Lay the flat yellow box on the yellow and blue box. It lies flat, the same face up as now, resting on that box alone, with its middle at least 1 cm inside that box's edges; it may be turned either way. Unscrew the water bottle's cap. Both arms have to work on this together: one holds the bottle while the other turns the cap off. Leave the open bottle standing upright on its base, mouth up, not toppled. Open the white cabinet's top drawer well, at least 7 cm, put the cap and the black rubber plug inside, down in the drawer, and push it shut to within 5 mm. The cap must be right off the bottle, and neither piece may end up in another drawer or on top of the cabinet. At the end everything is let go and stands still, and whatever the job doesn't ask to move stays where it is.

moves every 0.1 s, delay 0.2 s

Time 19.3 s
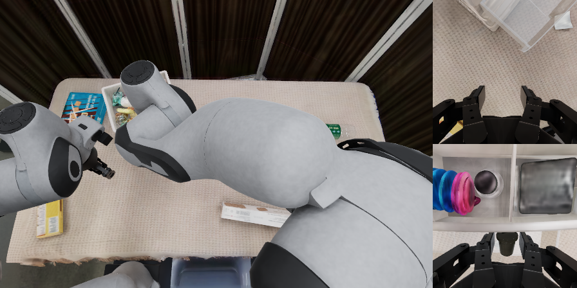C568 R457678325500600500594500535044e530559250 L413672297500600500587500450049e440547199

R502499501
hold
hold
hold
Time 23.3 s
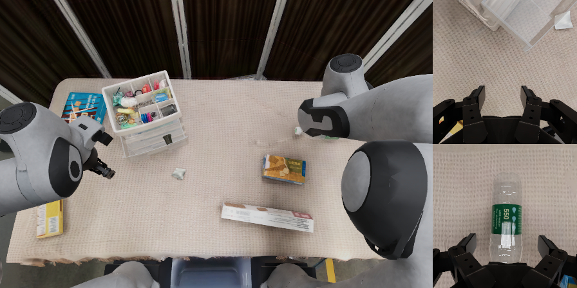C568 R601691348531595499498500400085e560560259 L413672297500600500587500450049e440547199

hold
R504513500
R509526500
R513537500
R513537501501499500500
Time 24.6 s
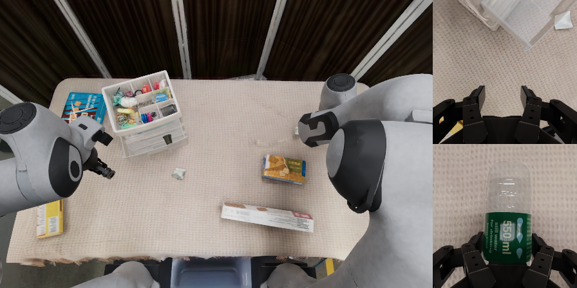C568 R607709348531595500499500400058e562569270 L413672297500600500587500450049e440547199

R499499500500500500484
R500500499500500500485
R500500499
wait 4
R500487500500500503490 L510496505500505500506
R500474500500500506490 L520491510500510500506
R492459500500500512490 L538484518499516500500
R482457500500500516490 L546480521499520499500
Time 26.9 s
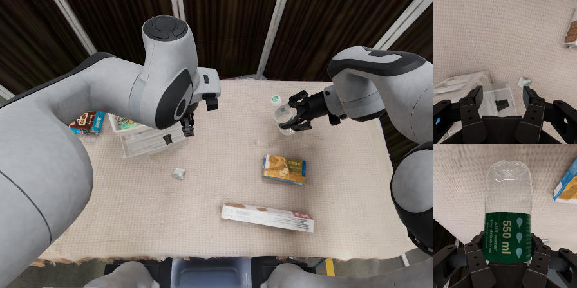C568 R548682348423563503496499400057e575563260 L484651329500600501510501401056e440547225

R469504505502501521490 L558493525500513500500
R480509505502500517490 L559492524499511501500
R493516504502501511490 L559494524499508501500
R498516503501501508490 L560494524499506501500
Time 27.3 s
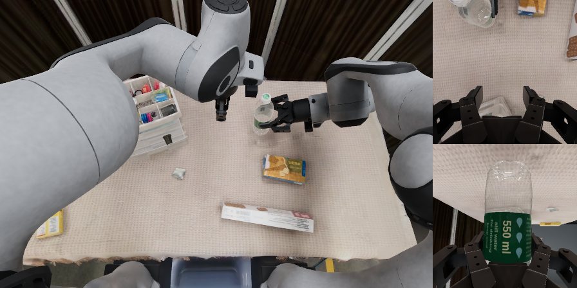C568 R534683349407537504495499400057e581570266 L508648339501600501490501401056e444552242

R500515503501501503490 L555495522500504500500
R500512502 L549496518
R500506503 L534497513
R500503502 L523499509
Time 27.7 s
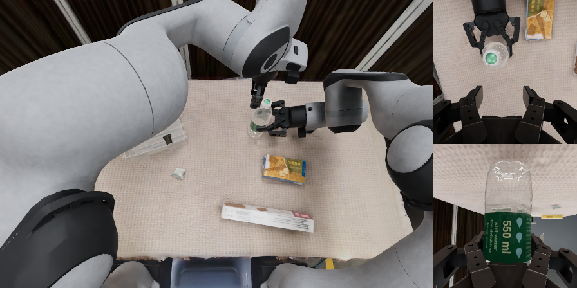C568 R534689349405531505495500400057e585576271 L530646348501600500483500401056e451561257

R500502502 L509500504
R500502501 L503500502
R500502501
R500502501
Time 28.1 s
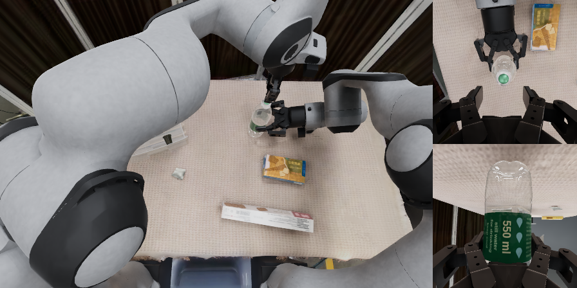C568 R534689350405531505495500400057e585577271 L536645350500600500483500401056e455566262

R500502501
R500502501
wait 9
L502512500
L503524499
L504530499
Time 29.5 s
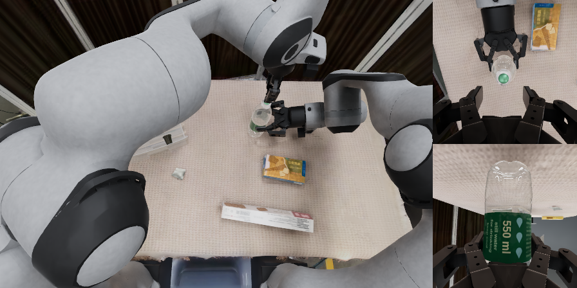C568 R534689350405531505495500400057e585577271 L536646350500600500484500401056e455566263

L503527499
L501517500
L500515500
L500509500500501500461
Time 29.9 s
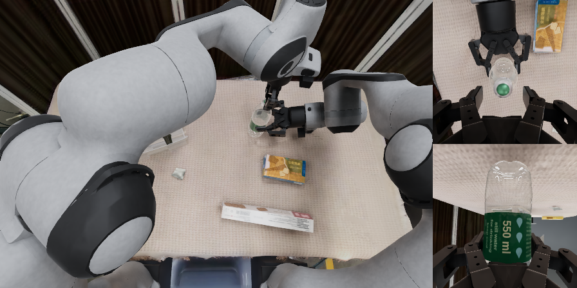C568 R534689350405531505495500400057e585577271 L537657349500600500484500401056e456568265

L500504500500501500461
L500499500500500500464
L500499500500500500473
L499500500500500500482
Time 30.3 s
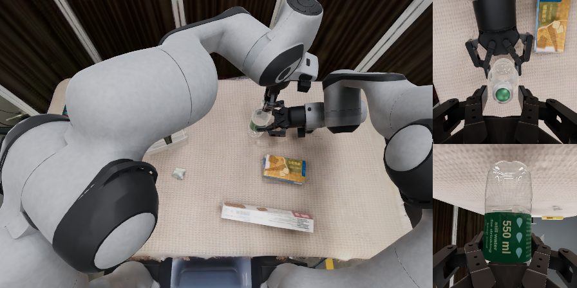C568 R534689350405531505495500400057e585577271 L537660350500600500483500401034e456569265

L499500500500500500488
L500500500500500500488
L500500500500490500488
L500500500500480500490
L500500500500466500490
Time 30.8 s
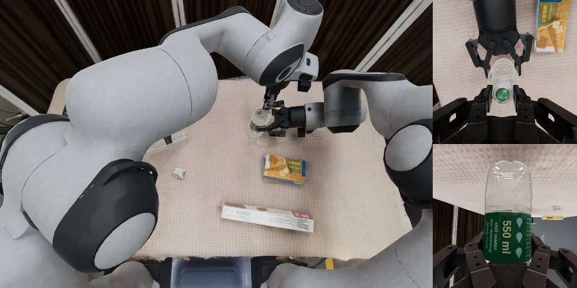C568 R533689350405531505495500400057e585577271 L537660350500600499489499401029e457569265

L500500500500457500490
L500500499501452500490
L500500499501450500490
L500500499500449500490
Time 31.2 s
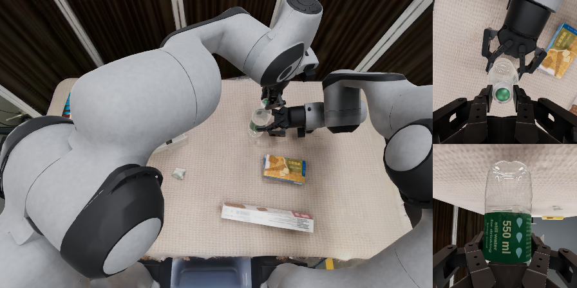C568 R533689350405531505495500400057e585577271 L537660350500600499546500411029e459568263

L500500499500450500490
L500500499500450500490
L500499499500450501490
L500501499499453500490
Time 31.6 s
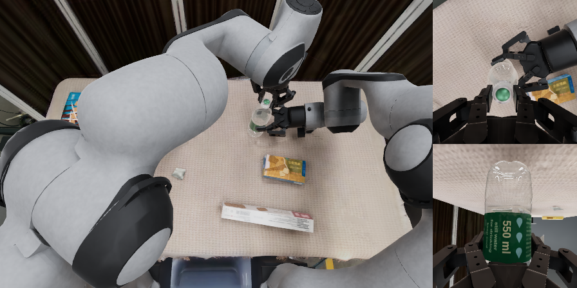C568 R533689350405531505495500400057e585577271 L537659350500600500595500467029e461568261

L500502499499457500490
L500503498500470500490
L500503498500481500490
L500503498500491500490
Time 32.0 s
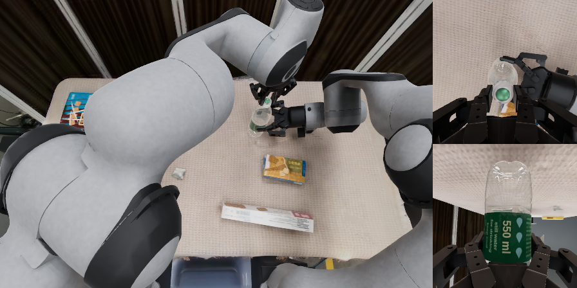C568 R533689350405531505495500400057e585577271 L537658350500600500596500527029e463567259

L500503498
L500503498
L500503498
L500503498
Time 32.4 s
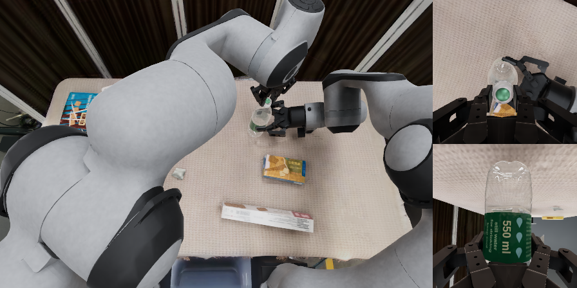C568 R534689350405531505495500400057e585577271 L537658350500600500594500534029e463567258

L500503498
L500503499
L500503499
L500503499
L500503499
L500503499
L500503499
L500503499
L500492499
L500481499
L494470498
L489466496
R500501500499500500528 L470479492
R500501500499500500528 L455492488
R500501500500500500527 L439501483
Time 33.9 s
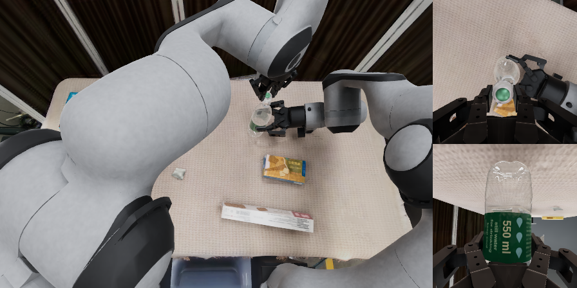C568 R534689350405531505495500400057e585577271 L533647348499600500594501534029e459562253

R500496499500499501519 L435502481
R513491499500500500510 L434502480
R524490498 L435503481
R535487495 L436502482
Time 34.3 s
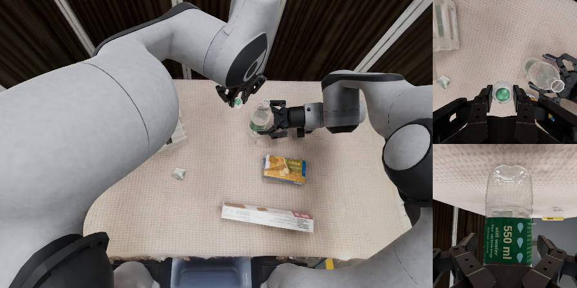C568 R534690350405531505495500400085e586577271 L506648340499600500594501534029e447553242

R537487492499501500500 L436502481
R542487485498504497500 L435502481
R547485478498507494500 L435502481
R552484470498510492500 L437507481
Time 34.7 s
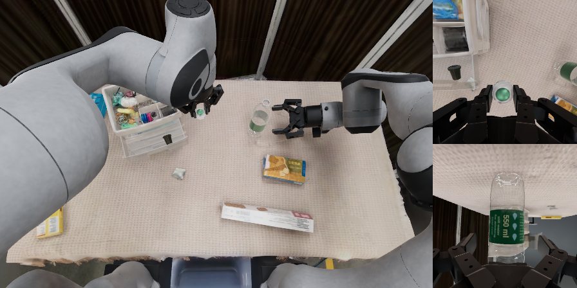C568 R551685348406533508492499400085e588573265 L479650332500600500594501534029e437547228

R553484469498511492500 L438511482
R552486469498511492500 L441520481
R552486470497511493500 L443524481
R552486470497512493500 L458531485
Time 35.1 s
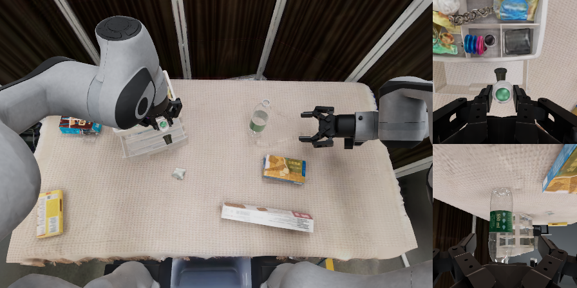C568 R574679337413544521476498403085e587563254 L453655324500600499594500534029e430546218

R553485469498512493500 L471535491
R547487472499510493500 L489537498
R542488475498509494500 L497536502
R528493484498507496500 L501525504
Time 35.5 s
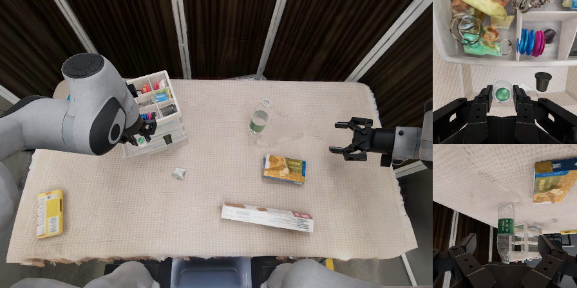C568 R596673325423554534460499409085e585557243 L440670318500600500594500534029e428546217

R519495488499504497500 L501516503
R506498495 L501505503500500500518
R501499498 L501501502500500500518
L501499503500500500518
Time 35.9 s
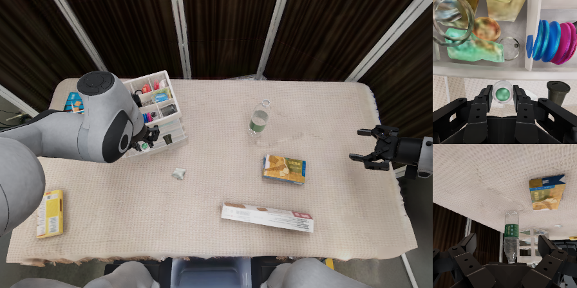C568 R606671320428558538453500411085e583554238 L440678318500600500594500534029e430546224

L501499502500500500509
L501499502
L501499502
L500499502
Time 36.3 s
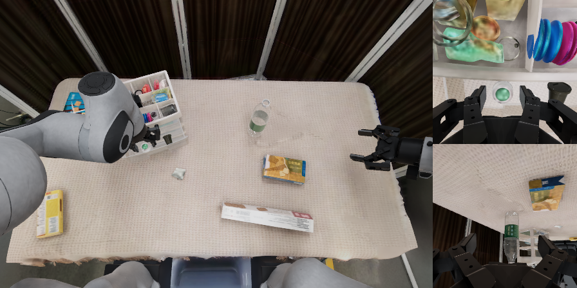C568 R605671320428558538454500411085e583554238 L440678319500600500594500534046e430546224

hold
hold
hold
hold
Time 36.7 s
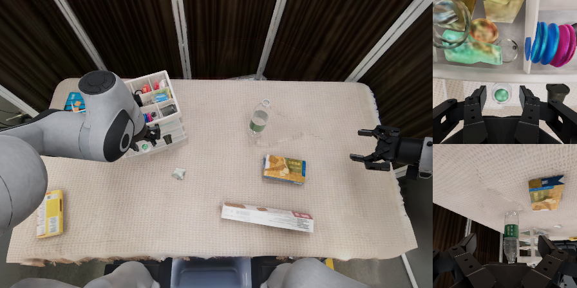C568 R605671320428558538454500411085e583554238 L440678319500600500594500534046e430546223

L500488500
L500476500
L504464495502500500500
L507463490503500501500
L519477477506499503500
L527488469509499504500
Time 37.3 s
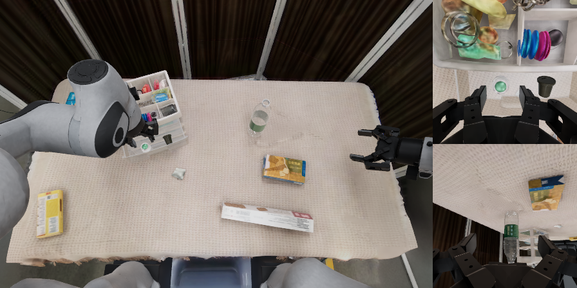C568 R605671320428558538454500411085e583554238 L442666318500600502594499534046e428546213

L529500467510500504500
L524503472509500503500
L512515488505500502500
L506526498503500501500
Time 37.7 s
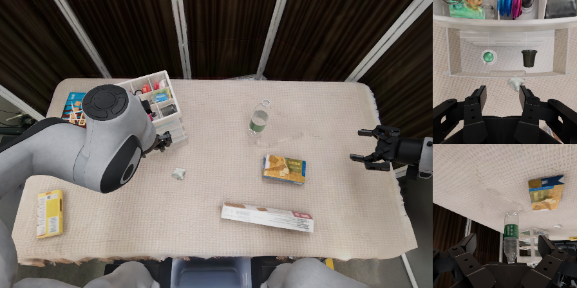C568 R605671320428558538454500411085e583554238 L452663306495599513594500534046e428547200

L499529506
L497522510
L496508514502500501500
L494502517503500501500
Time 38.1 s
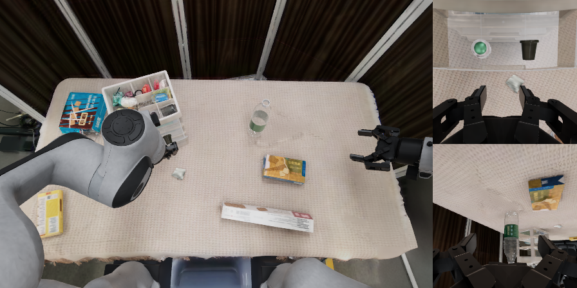C568 R605671320428558538454500411085e583554238 L454673307494599516594500534046e430546204

L492501523505500502500
L490501527507500502500
L489502531509500503500
L489502532509500503500
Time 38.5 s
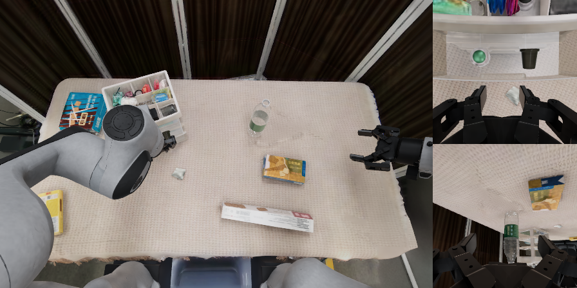C568 R605671320428558538454500411085e583554238 L450674316492597522594500534046e432546211

L492501525507500503500
L494501519505500502500
L496500512504500502500
L497500511503500501500
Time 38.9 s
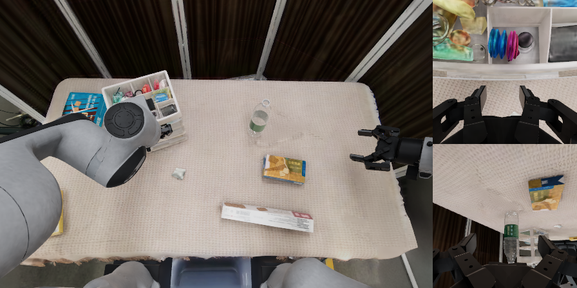C568 R605671320428558538454500411085e583554238 L447674326489594531594500534046e434546219

L498500507
L500500503
hold
hold
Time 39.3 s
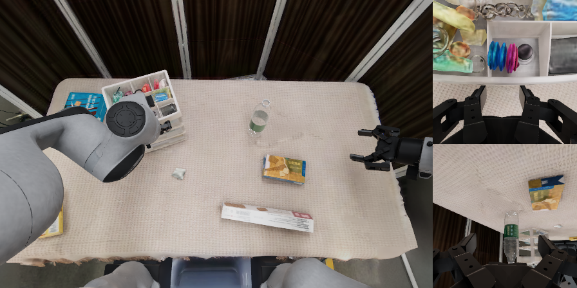C568 R605671320428558538454500411085e583554238 L446675328488594533594500535046e434546221

L503495491496500498500
L505490481490500497500
L498490470487501496539
L488492468488501496539
L466504470492501496536
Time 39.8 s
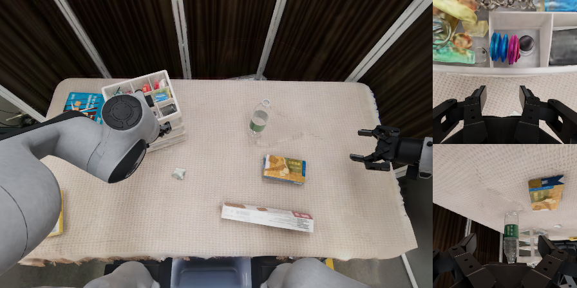C568 R605671320428558538454500411085e583554238 L447672322491597522594501534049e433546216

L455510471496501498527
L447513472498501499519
L446513470498502499510
L445512471497502499500
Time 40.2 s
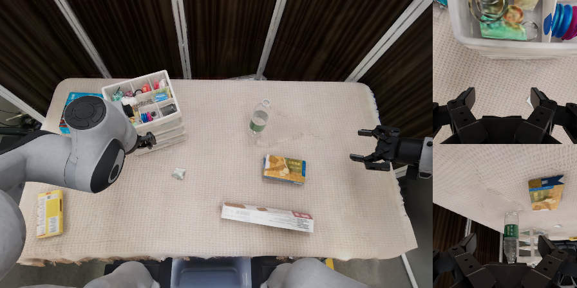C568 R605671320428558538454500411085e583554238 L430675310494599514594501534084e429546207

L444513471497502499500
L445513471497502499500
L445513472498502499500
L445513472498502499500
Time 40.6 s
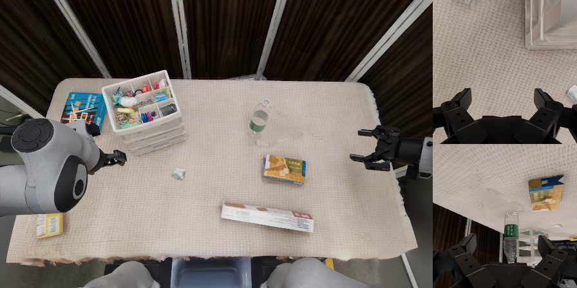C568 R605671320428558538454500411085e583554238 L407680298496599509595501531085e427546203

L445514472497502499500
L445514472497502499500
L444513473497502499500
L445514472498502499500
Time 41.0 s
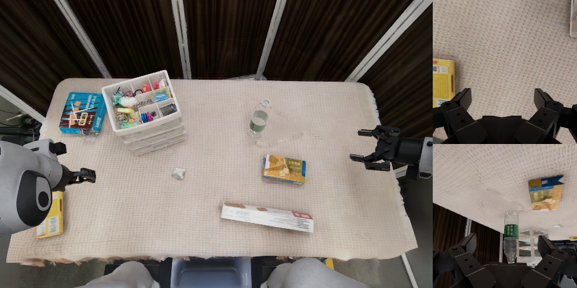C568 R605671320428558538454500411085e583554238 L384685285498600506596500529085e424546205

L445514472497502499500
L450513475498502499500
L455511479497501499500
L469508486
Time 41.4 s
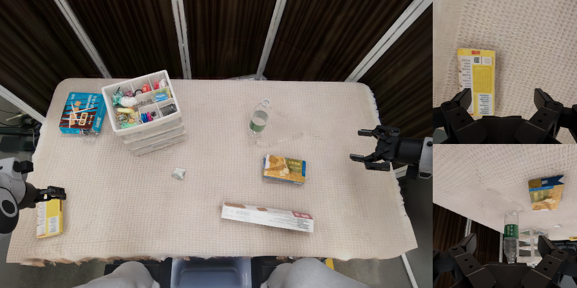C568 R605671320428558538454500411085e583554238 L361691273499600502596500527085e419546213

L480506491
L494502498
hold
hold
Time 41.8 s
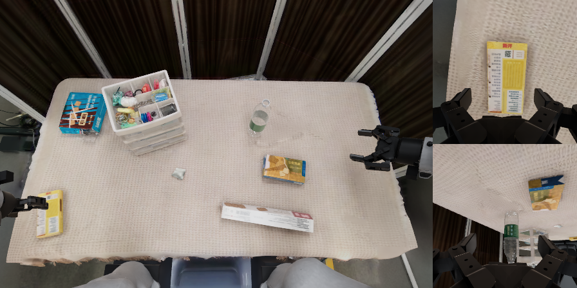C568 R605671320428558538454500411085e583554238 L352693268500600500596500527085e415547220

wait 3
L504511499500501500500
L507522498
L506534499
L502537501
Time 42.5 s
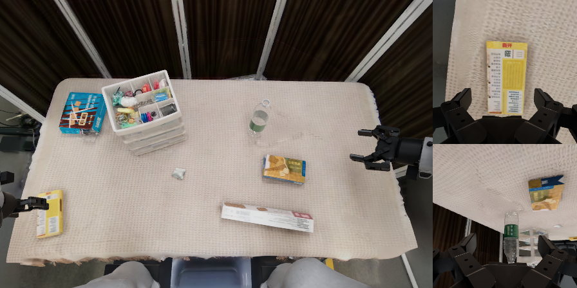C568 R605671320428558538454500411085e583554238 L353697268500600500597500526085e414549225

L499530502
L498523501
L498515501
L499514500
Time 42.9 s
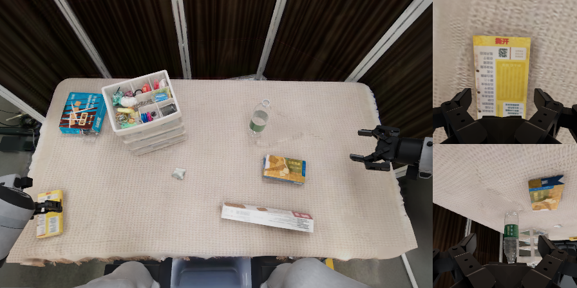C568 R605671320428558538454500411085e583554238 L354709268500600499597501526085e412553242

L500511501500501500473
L499505501500501500473
L499500501500500500476
L499500499500500500485
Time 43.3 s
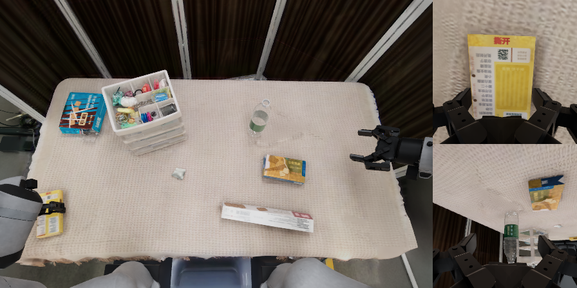C568 R605671320428558538454500411085e583554238 L354713268500600500597500525073e409556247

L500501499500500500486
L500501500500500500486
L501489500500500500486
L501477501
L513468506500504499490
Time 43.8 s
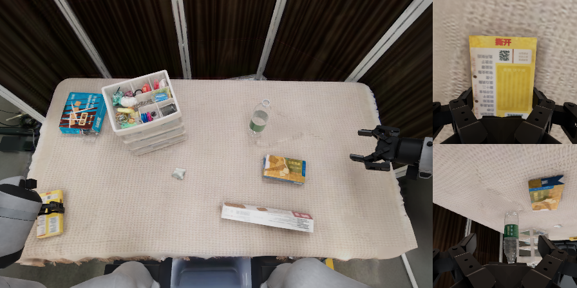C568 R605671320428558538454500411085e583554238 L354712268499600500597501525072e410554243

L522469509500507499490
L539485517499512500490
L549496523500517500490
L558505527500519500490
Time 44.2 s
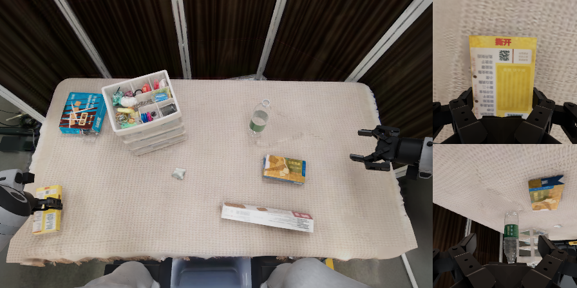C568 R605671320428558538454500411085e583554238 L362701273500600500599500514072e416549232

L559505529500520501490
L561502526500520500490
L562501523500520500490
L562500519501521500490
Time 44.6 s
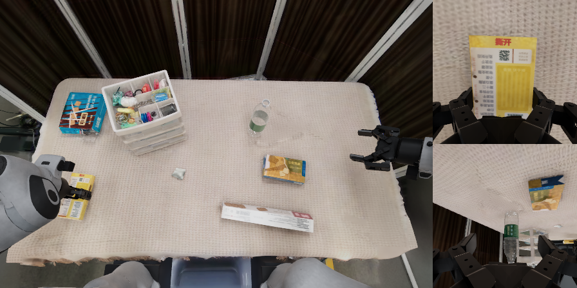C568 R605671320428558538454500411085e583554238 L386703284500600499599500484072e420548230

L563499517501522500490
L565498514500522500490
L566497513500522500490
L565497511500522500490
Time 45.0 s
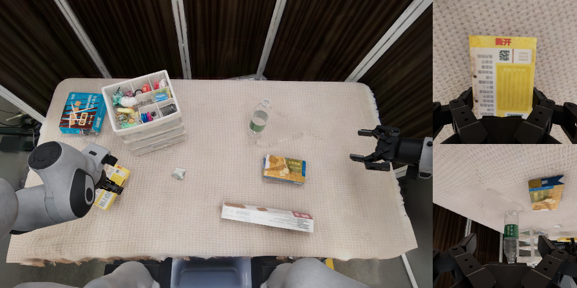C568 R605671320428558538454500411085e583554238 L413703292500600500588500452072e425547230

L565497511500522500490
L565497512500522500490
L565498513499522500490
L565499512499523500490
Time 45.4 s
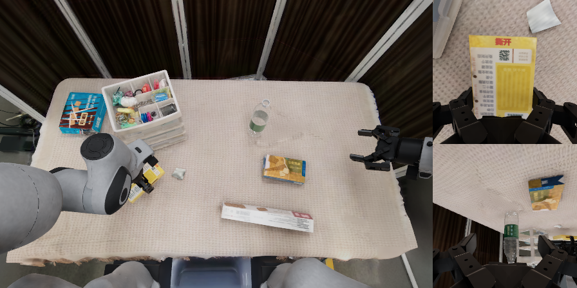C568 R605671320428558538454500411085e583554238 L440701297500600501567501426072e432548232

L565498512499523500490
L564498512500522500490
L564498512500521500490
L565498511500520500490
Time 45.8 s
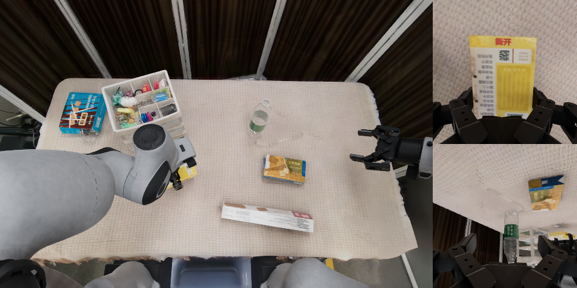C568 R605671320428558538454500411085e583554238 L467700302500600500537500407072e441549236

L566497510499519500490
L565497509499517500490
L565497509499515500490
L565497508500513500490
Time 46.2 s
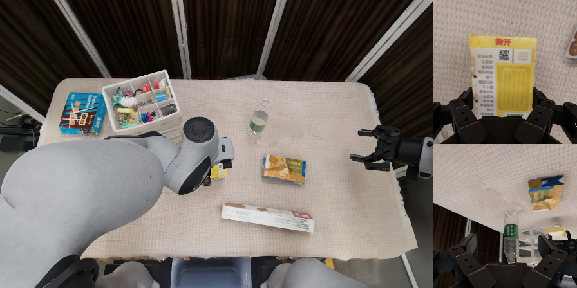C568 R605671320428558538454500411085e583554238 L495699306500600500510500400072e450553241

L565496507500512500490
L565496505500510501490
L565496504499508501490
L567495503500506501490
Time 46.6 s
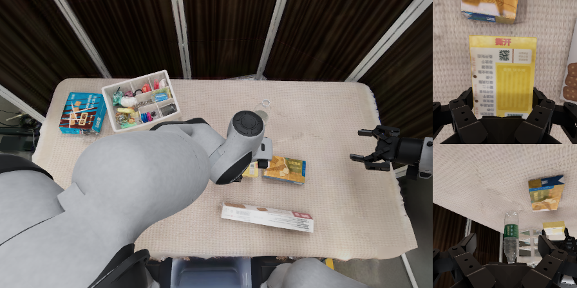C568 R605671320428558538454500411085e583554238 L522698309501600500491500400072e460558246

L566495503500505500490
L561495502
L555496501
L539497502
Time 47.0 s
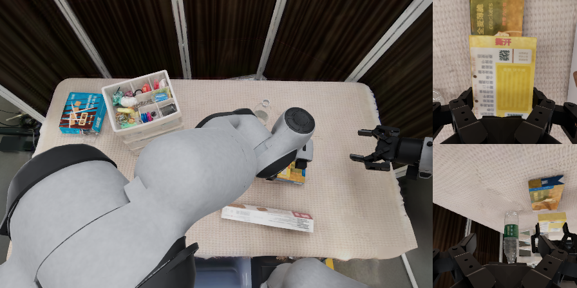C568 R605671320428558538454500411085e583554238 L549696309501600500484500401072e470566250

L527497501
L510499501
L502499501
hold
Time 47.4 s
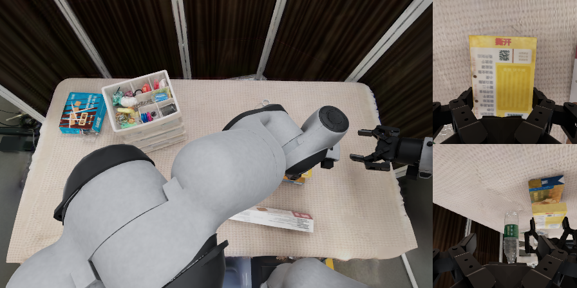C568 R605671320428558538454500411085e583554238 L561695310500600500484500401072e477571252

hold
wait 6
L500511500
L500521500
L501526501
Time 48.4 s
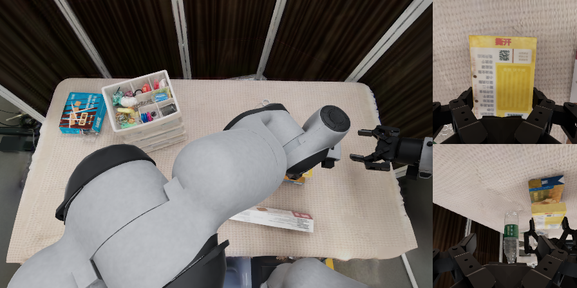C568 R605671320428558538454500411085e583554238 L561695310500600500484500401072e477572253

L501522502
L501512502
L501510501
L501507501500501500514
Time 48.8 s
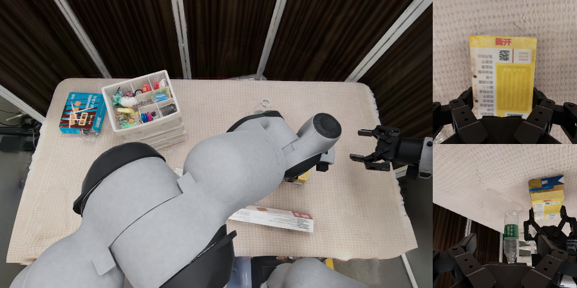C568 R605671320428558538454500411085e583554238 L561704310500600500484500401072e479575255

L501504501500501500513
L501500501500500500513
L501500501500500501506
hold
